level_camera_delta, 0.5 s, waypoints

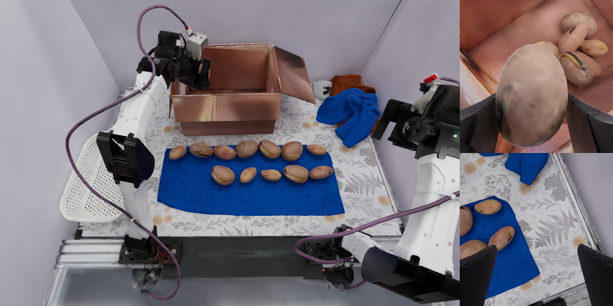R 432 543 374, 28 67 69, 92 1 -39, 84. L -120 591 662, 45 59 68, 83 1 -55, 62. Camera 852, -2 86 51, 100 2 0

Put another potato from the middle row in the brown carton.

R500500500500500500501 L498480521511494495459
